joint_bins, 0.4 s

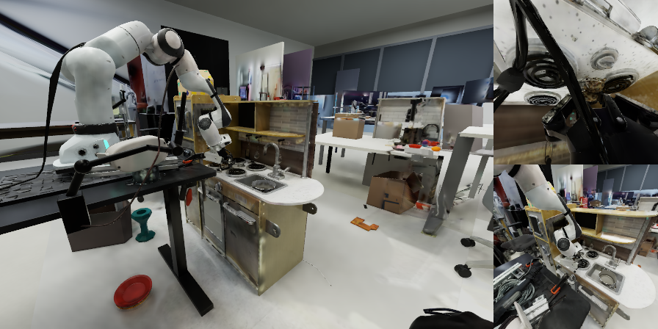R joints 18 55 -14 -110 136 149 -143, 609 58 48, 55 31 -78, -41 91 8, 38. Camera -49 -955 404, 60 74 -29, 78 -63 0

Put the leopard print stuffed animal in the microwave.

128 128 128 128 128 128 128 1
